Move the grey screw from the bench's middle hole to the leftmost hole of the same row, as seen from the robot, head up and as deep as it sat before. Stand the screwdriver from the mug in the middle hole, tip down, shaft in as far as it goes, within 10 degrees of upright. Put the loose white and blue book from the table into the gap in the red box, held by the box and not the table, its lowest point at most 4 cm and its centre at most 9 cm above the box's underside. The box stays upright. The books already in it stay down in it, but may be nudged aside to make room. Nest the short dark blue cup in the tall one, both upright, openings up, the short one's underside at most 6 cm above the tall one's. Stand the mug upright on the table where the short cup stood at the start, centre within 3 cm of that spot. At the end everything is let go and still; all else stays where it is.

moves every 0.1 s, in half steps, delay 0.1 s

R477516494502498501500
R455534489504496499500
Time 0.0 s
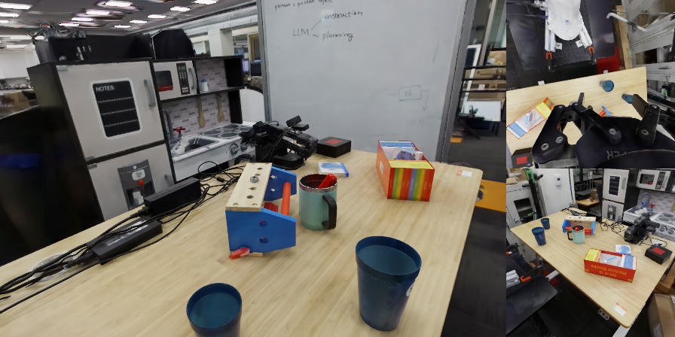C522 R587471346493595470424475440089e677403283

R433550481506494500500
R419558476506494500500
R416560475504494499500
R415558477504496499500
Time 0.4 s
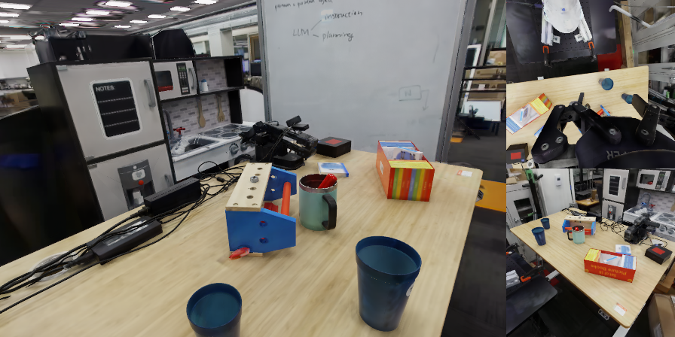C522 R578478343494596474427478436089e674402285

R414558479504496499500
R414556479504498501500
R413558476504498501500
R415558477504496499500
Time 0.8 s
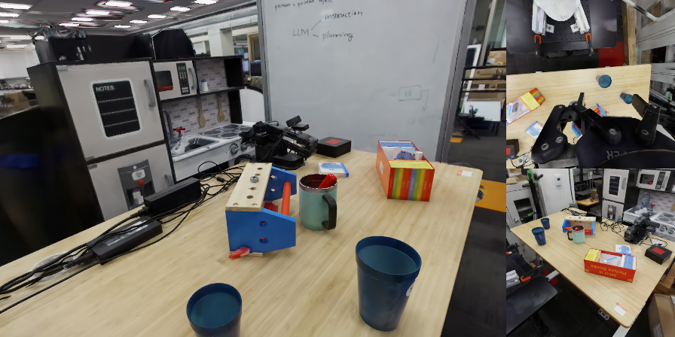C522 R566486340494597477429480432089e668399289

R415558477504496499500
R413558476504496499500
R411556475504498499500
R410554477504498499500
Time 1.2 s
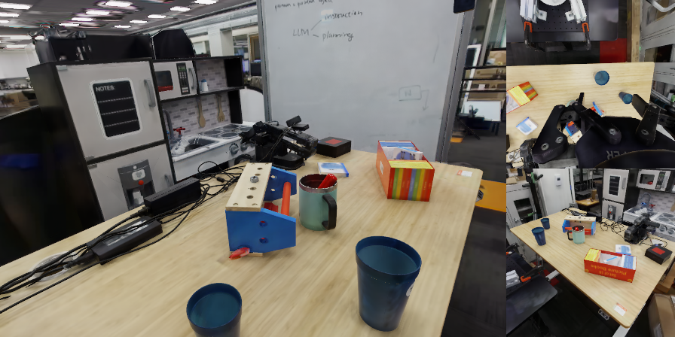C522 R556496337496598481432483429089e660397294

R406552478504496501500
R405550480504496501500
R404550479504496499500
R404552479504496499500
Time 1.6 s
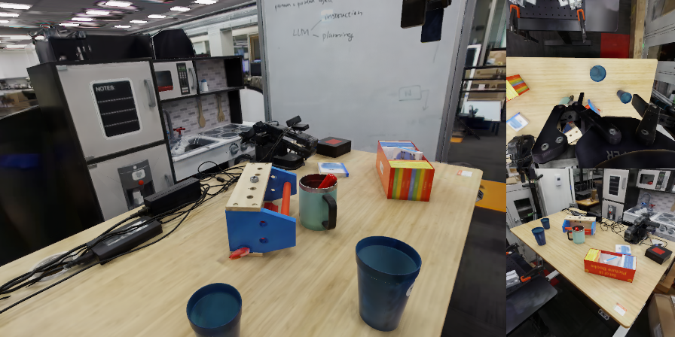C522 R545504334495599484434485426089e650395299

R405554482505496498500
R406554484508496496500
R405556486508494496500
R403556487508494496500
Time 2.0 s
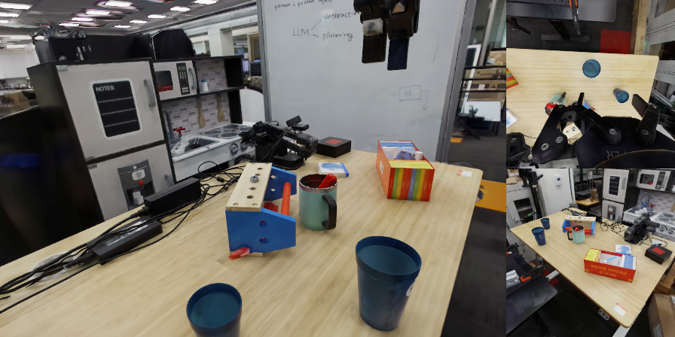C522 R534512330496599487437487424089e639396305

R403556487507494498500
R403558487507496498500
R403558485507496498500
R404560484508494496500
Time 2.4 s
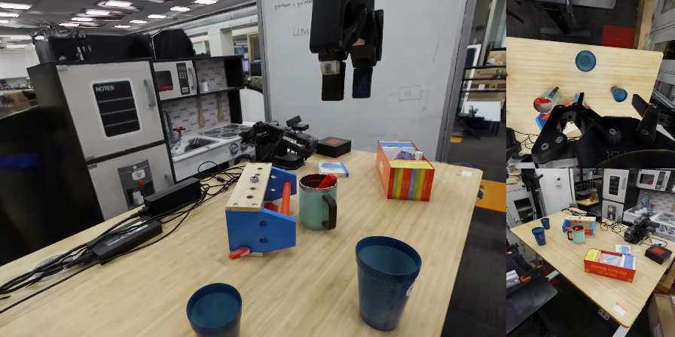C522 R522520327497599490440490421089e626398310

R404560484507494498500
R403562485507494498500
R403564485509496499500
R405566486509496499500
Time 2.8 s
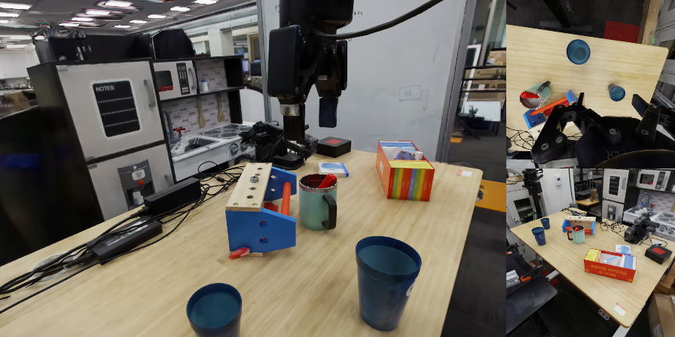C522 R512529324499600493443493418089e614403315

R405568486509496499500
R407570487509496499500
R410572492509496499500
R411574494509494499500
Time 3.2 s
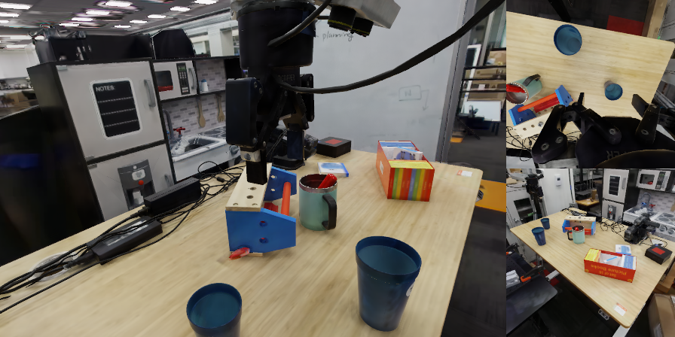C522 R501538321500600496446497416089e603410319

R415578496507496498500
R417580496506498500500
R418584497506500500500
R422586498
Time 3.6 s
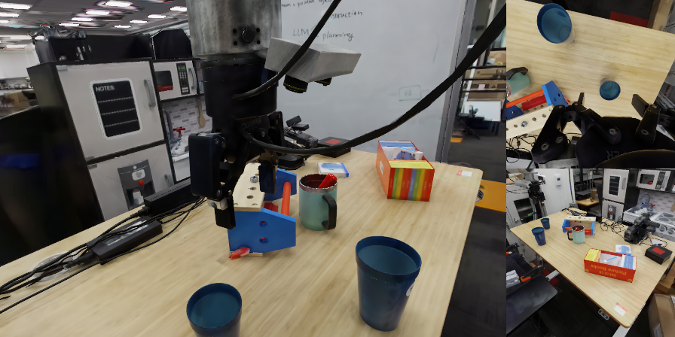C522 R493549318501600498448498415089e592419320

R438564502
R446560504
R453554507
R457552508506502502500
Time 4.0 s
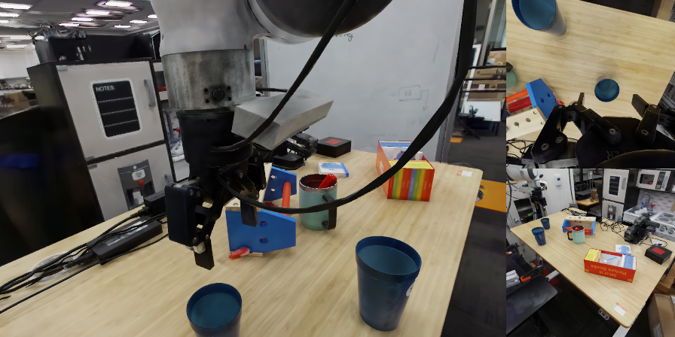C522 R487559317501600498448499415089e585427320

R464540506506502502500
R468536508506502502500
R472532507506502502500
R473528510506502502500
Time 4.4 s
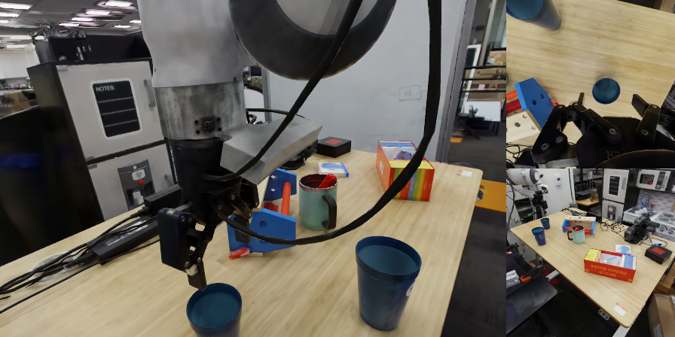C522 R485565316501600497448499415089e581432320

R476526509506502502500
R478524509505502504500
R478524509505502504500
R480524510506502502500
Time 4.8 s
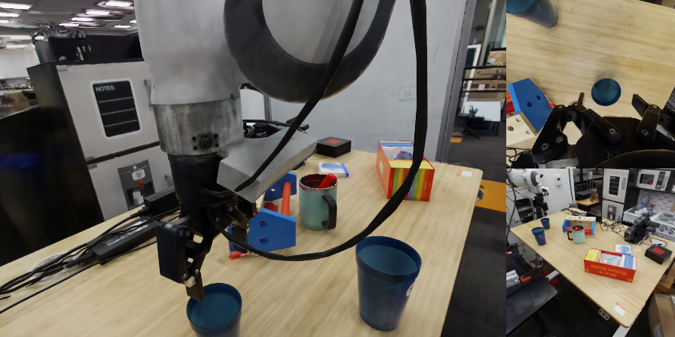C522 R484568316501600497448498415089e580434321

R480522510506502502500
R480516510508502503500
R480510510508500503500
R482506511506500502500
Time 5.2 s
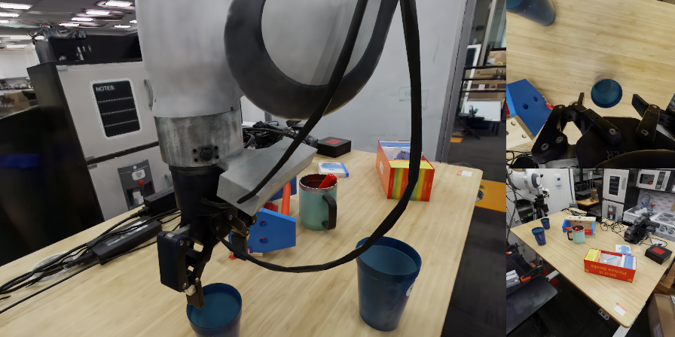C522 R484571316501600497448498415089e579436321

R482502509506502502500
R483502511506502502500
R484502509506502502500
R487502508
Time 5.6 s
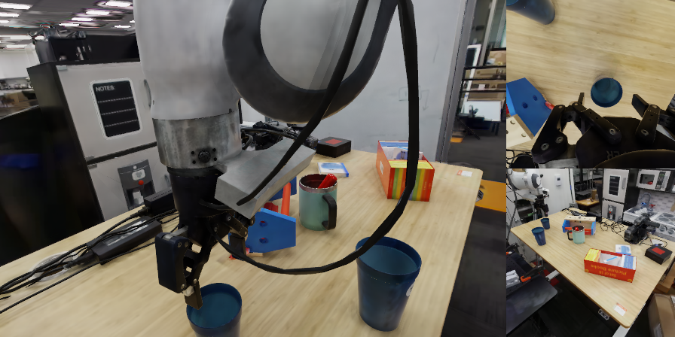C522 R483571317501600498448499415089e578436320

R490504503
R495502502
hold
hold
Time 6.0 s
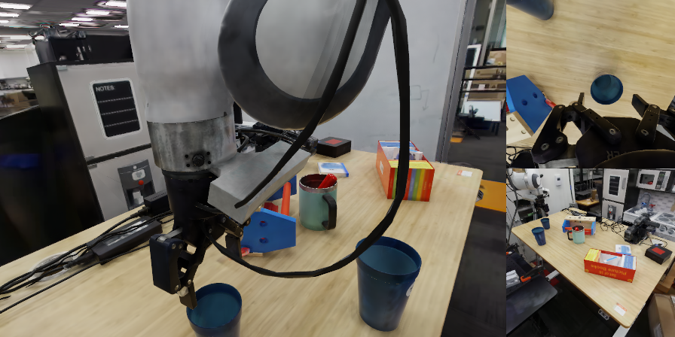C522 R481571317500600500447500415089e578437320

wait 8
R501516498
R497528497
R494534498
R492538497
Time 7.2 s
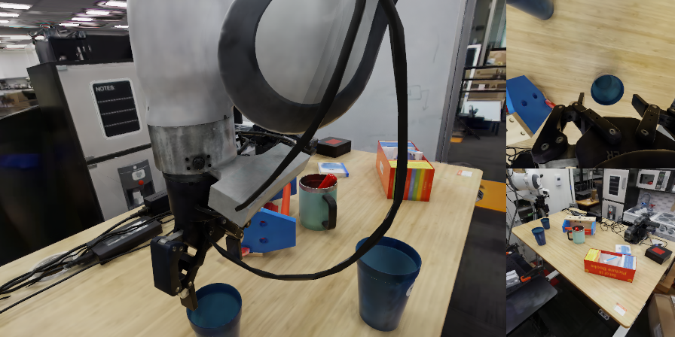C522 R482573317501600500447500415089e577438320

R488536498
R485532499
R485530499
R485528499
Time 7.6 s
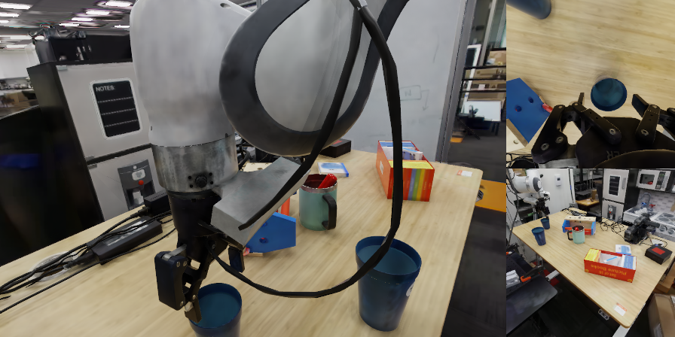C522 R482577317502600500447500415089e576441320

R485526499
R487526500
R487520500
R487514500
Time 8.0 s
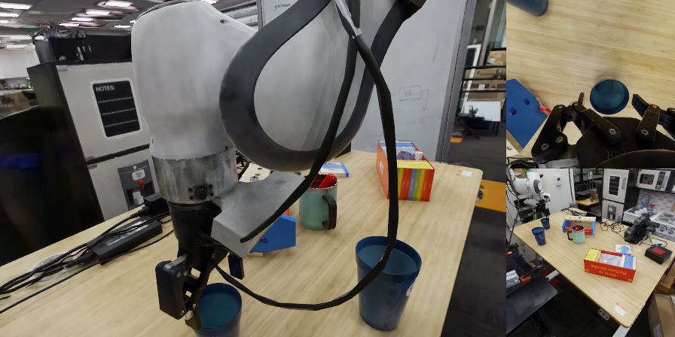C522 R482580317502600500447500415089e575443320

R487510500
R487506500
R489506500
R492506499
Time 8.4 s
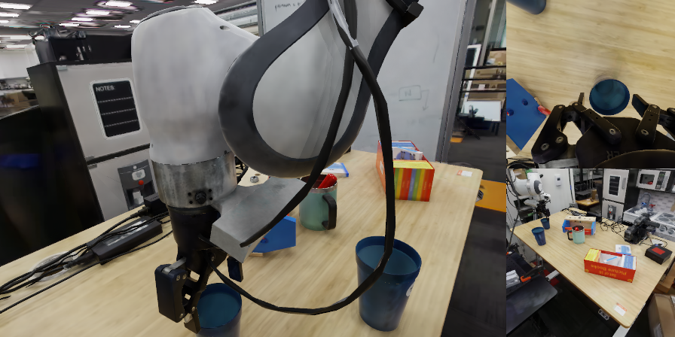C522 R481581317501600500447500415089e574444320

R494506500
R498504499
hold
R500498500
